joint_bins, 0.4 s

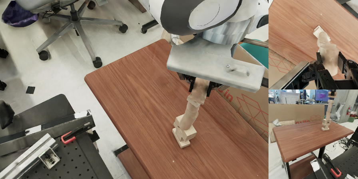R joints 0 3 -4 -118 -2 122 -42, 561 -39 260, 1 -3 -100, -64 77 -3, 32. Camera 274 -253 733, 28 49 -82, 87 -50 0

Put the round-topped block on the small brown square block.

128 128 128 128 128 127 129 0
